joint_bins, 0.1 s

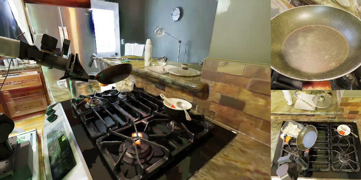R joints 33 66 47 -10 41 -17, 329 70 209, 91 -19 -36, 5 -83 56, 26. Camera 173 -548 381, 53 77 -36, 82 -57 -1

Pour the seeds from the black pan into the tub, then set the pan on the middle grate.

121 115 119 126 117 136 0
